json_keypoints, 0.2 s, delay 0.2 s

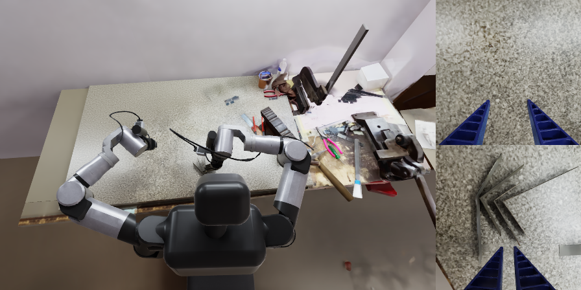R 358 -12 76, 10 20 -98, 97 -26 5, 15. L 445 332 103, 42 4 -91, 9 -100 0, 49. Camera -91 -14 1120, 47 -1 -88, -3 -100 -1
{"right": {"points": [346.3, -35.0, 193.1, 341.2, -7.0, 75.2, 375.2, -16.0, 76.8]}, "left": {"points": [394.4, 327.1, 211.4, 447.9, 297.1, 102.6, 441.8, 366.4, 102.7]}}

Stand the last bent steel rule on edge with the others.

{"right": {"points": [387.1, -152.6, 178.7, 396.9, -85.1, 77.6, 438.7, -95.6, 84.0]}, "left": {"points": [394.4, 327.3, 211.5, 447.9, 297.1, 102.7, 441.8, 366.6, 102.8]}}
